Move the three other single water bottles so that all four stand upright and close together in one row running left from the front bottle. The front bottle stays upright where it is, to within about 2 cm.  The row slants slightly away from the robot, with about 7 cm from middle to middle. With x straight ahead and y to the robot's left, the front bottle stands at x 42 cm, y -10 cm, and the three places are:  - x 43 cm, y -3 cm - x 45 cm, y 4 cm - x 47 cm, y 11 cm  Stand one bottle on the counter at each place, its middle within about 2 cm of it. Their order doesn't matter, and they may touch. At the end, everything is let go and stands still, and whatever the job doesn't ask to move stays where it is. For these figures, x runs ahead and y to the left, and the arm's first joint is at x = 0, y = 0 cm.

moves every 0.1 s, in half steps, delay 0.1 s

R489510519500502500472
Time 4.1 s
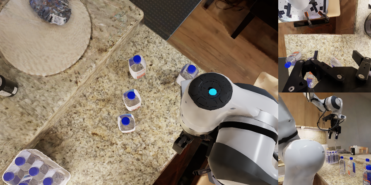C580 R535699258509599486437495423088e642635229

R479520541502504500472
R465532564504508502474
R456540583506510502484
R453544591506512502493
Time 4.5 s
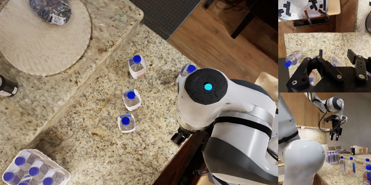C580 R531702263508599486434495425060e638634231

R451544593506512500500
R451542593508514503500
R449538595508514503500
R461522571508510503500
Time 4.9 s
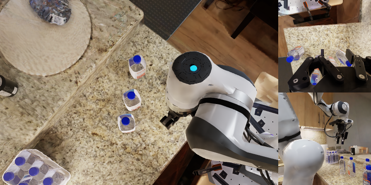C580 R525710275506599487430495429060e631632235

R459520571508512501500
R457520575508512501500
R452524587510516503500
R461518569508514503500
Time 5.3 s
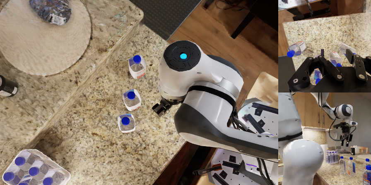C580 R521713282505599489427496432060e626631238

R459522573508514501500
R456524577508516501500
R450528587510518503500
R459522571508514501500
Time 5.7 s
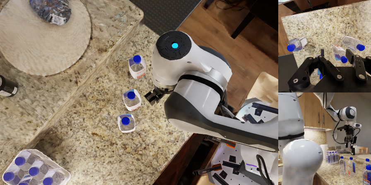C580 R516718291503600492423497437060e619631242

R459524573508514501500
R456526579508514501500
R450528589510516503500
R461522571508514501500
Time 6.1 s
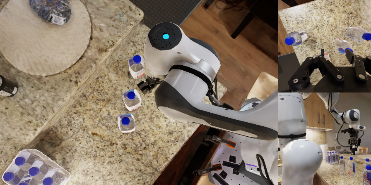C580 R511722300502600494419498442060e613631246

R459524575508514501500
R456526579508514501500
R450528589508514503500
R461522571506510502500
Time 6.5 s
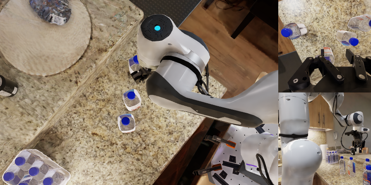C580 R505728310501600497415499447060e606633252

R461522571506510500500
R461520567506508500500
R461518565506508500500
R466516562506508500500
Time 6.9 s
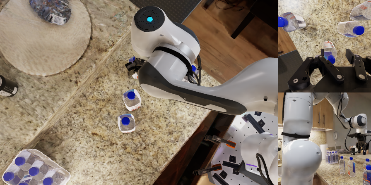C580 R502731317501600497414499450060e600634257

R470514556506506500500
R477508544506506500500
R479504539504504500500
R481500535
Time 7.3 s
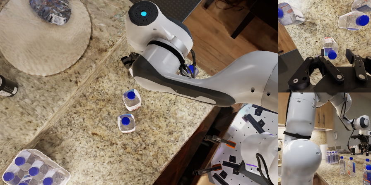C580 R498735323501600498413500451060e596636260

R483500535
R483502535
R485502535
R485504535
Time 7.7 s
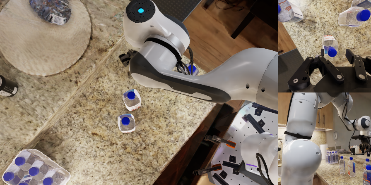C580 R497736325500600498412499452060e594638262

R488500531
R490498527
R492496522
R495494520
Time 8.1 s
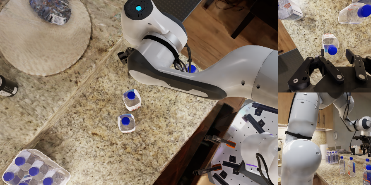C580 R496736327500600498412499452060e592638263

R497494518
R497494518
R497496516
R497498510
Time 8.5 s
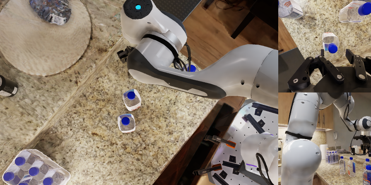C580 R495736329500600499412500452060e592639264

R498500504
hold
hold
hold
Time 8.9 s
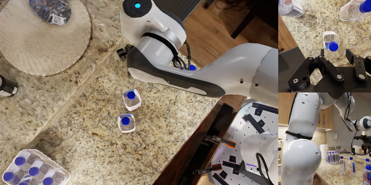C580 R495736330500600500412500452060e592639264

hold
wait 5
R502514498
R502530498
R500546496
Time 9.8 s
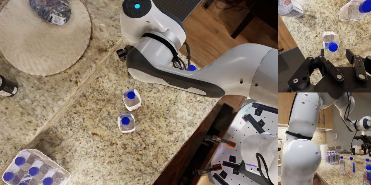C580 R495736329501600499412500452060e591639265

R500560496
R500562496
R500560496
R502550498
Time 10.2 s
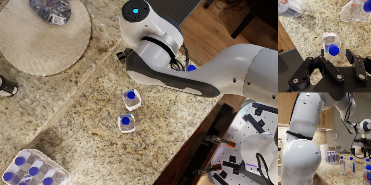C580 R494743329501600499412500452060e590640266

R502540498
R502526498502500502460
R502516498502500502460
R502508498502500502460
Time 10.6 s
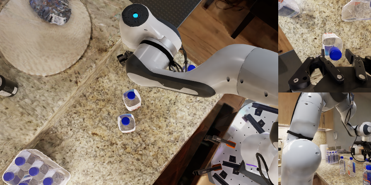C580 R494749329501600499412500452048e588641267

R502506498502500502460
R504506498502500502462
R504504496502500502470
R506504496502500502471
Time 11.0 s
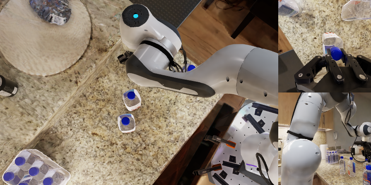C580 R494749329500600499412500452030e588641267

R506504494502500500471
R506504496
R504504496
R504504496
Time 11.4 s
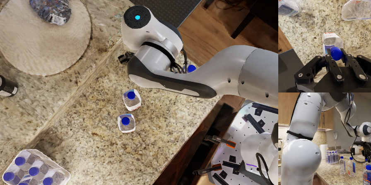C580 R494749329500600500412500452030e589641266

R504504496
R504494496
R502482498
R502466498
R502450498
R502450498
R502454498
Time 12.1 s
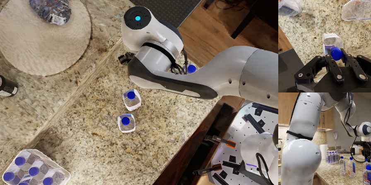C580 R495748329500600501412500452030e589640266

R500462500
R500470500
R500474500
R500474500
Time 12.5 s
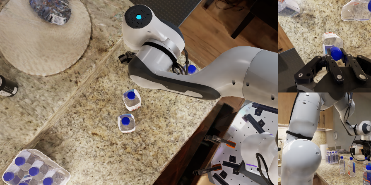C580 R495745328500600501412500452030e590640265

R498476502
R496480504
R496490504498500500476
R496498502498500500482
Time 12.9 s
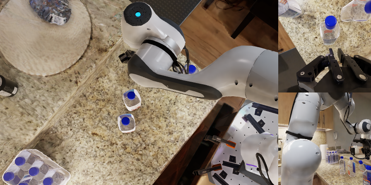C580 R495742328500600501412501452012e591639265

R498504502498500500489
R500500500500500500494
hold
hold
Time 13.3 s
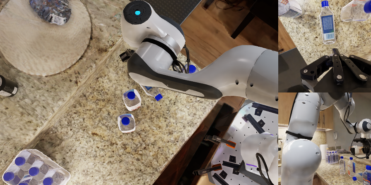C580 R495741329501600500412501452000e591639265

hold
R513504483506498504540
R527506464511498509540
R544510443523496516540
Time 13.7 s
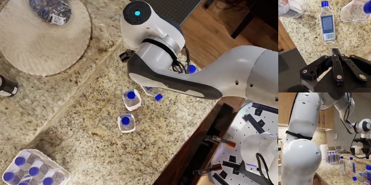C580 R495742328500600501412501452011e593638263

R561512426533494520540
R563510428531494518540
R572508421533494522531
R574508419536492527523
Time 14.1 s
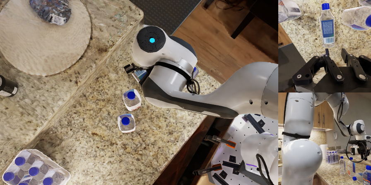C580 R499744320494599513413501450042e600635256

R576514419542492529514
R580520413544490531505
R578530411544490531500
R580536417542490533500
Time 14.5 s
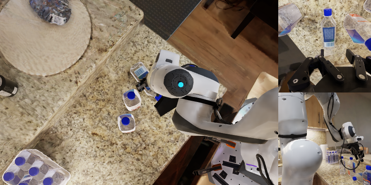C580 R507746310481593532415501447061e612631245

R573552427540490531500
R569566437538492529500
R555560456529494522500e381578281
R546572469525496516500e320642237
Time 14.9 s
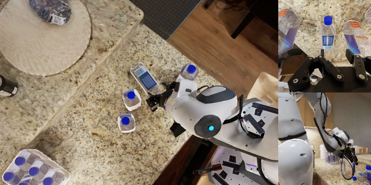C580 R512750301466581547418498443060e614633231

R550590479523496510500e302680235
R557604492522498504500e305700256
R566614505522502498500e324702293
R567604519520504495500e359686338
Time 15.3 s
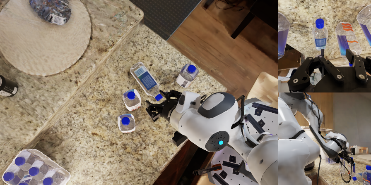C580 R511755294456575550420493440060e599643208

R554566526518504495500
R533534520514502499500
R513520513508500503500
R506520504
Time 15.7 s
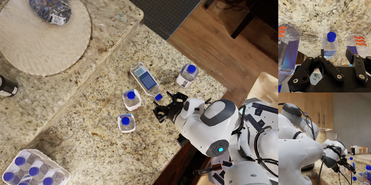C580 R518766297460571558419501442060e585662191

R506526504e468528498
R508528505e470522504
R508528503
R508520501
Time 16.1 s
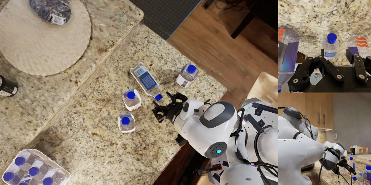C580 R518768297460570559418501443060e583665190

R508514503
R506508502
R506506502
R506506500
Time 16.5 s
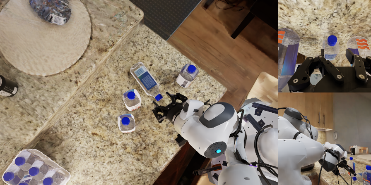C580 R518770297460570559418500443060e582666190

R506506500498494500500
R506506502
R506504502
hold
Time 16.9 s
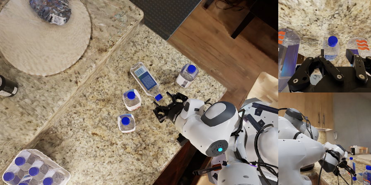C580 R519770297459571557419500442060e581666191

hold
hold
hold
hold
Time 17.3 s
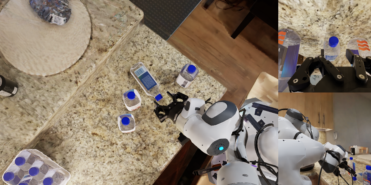C580 R519771298458571557419500441060e580667191

hold
R496510500
R494522504498500498500
R491534507
R487538511494500498500
R481538513494498498500
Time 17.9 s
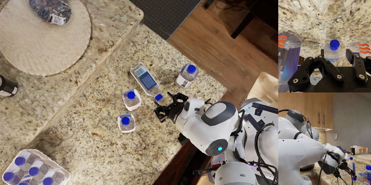C580 R520775298460572557419501442060e577668192

R477538508492498497500
R474534504492496499500
R472530498492496501500
R474518494492496503460
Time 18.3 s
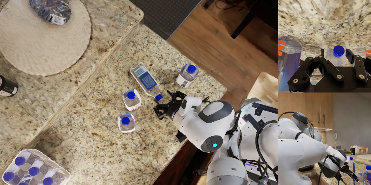C580 R520780301462573557418503442060e572670195

R477508488490496503460
R479500486490496503460
R481496485492498503460e502474524
R483496487492498503462e503478518
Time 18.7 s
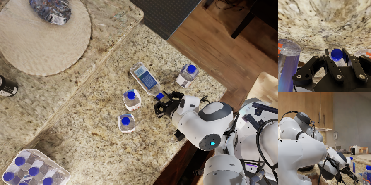C580 R519782301462573557419503442031e570668199

R483496489494498504470
R487498491494498504470
R490498493494498502470
R494500496e499492508
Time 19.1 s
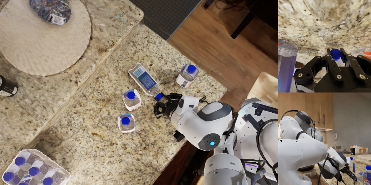C580 R517782300461574555419501441030e570667200

Re500498502
hold
hold
R502488498494500494490
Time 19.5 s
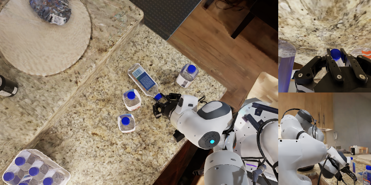C580 R516782300460575553419499441030e570664203

R502474498489500489490
R504460500479502484490
R508454499473506480490
R509452493466504476490
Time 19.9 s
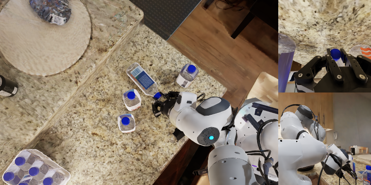C580 R516777301463578550420501440030e575656209

R511456483460504473490
R514464473454502471490
R519478463448500466490e659422668
R523486460445500458490e618456613
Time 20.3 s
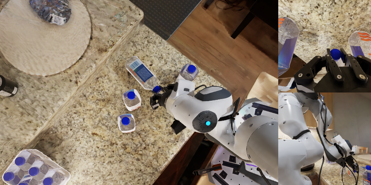C580 R514765304468586541419498441030e597636231

R523478460441498452490e584476566
R521462455437498449490e559486540
R514446447431494449490e540492529
R504434440429492455490
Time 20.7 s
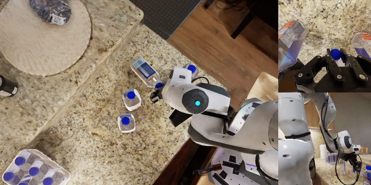C580 R519762306487596525417503444030e607632242

R492430443433492461490
R489434455440494466490
R491442461444498466490
R489448463446498466490
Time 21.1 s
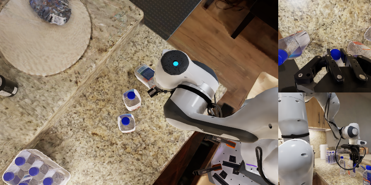C580 R519753303503600500419502442030e608632246

R487448463448498468490
R487450463448498468490
R486448465450500468490
R488450465450500468490
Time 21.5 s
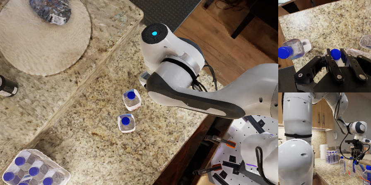C580 R520747302518596479419502441030e601634257

R486452467452500471490
R486456467454500471490
R486458467454500471490
R486462465456500473490
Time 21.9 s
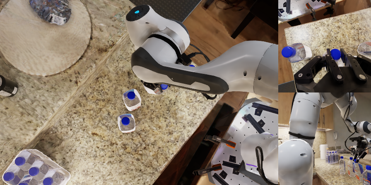C580 R520743301530587461419501441030e594640268

R486464465460500473490
R486466467464500475490
R486466467466502476490
R486466467475502480490
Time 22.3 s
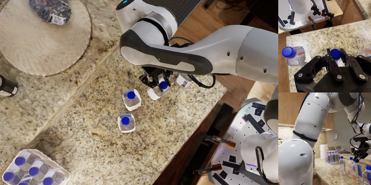C580 R520743301540574446420499440030e586647279

R486464467483502485490
R488462465489502489490
R491460463493502491490
R493458461495500492490
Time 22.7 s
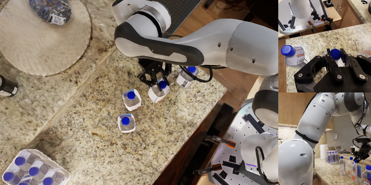C580 R519744302542570442419499441030e583651283

R493460459495500492490
R494466466496500494490
R498478474
R503488486
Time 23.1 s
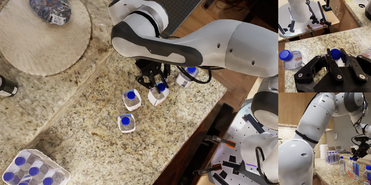C580 R518739298544567440419500441030e583651283

R506494494
R508498501
R506500502
R506500502
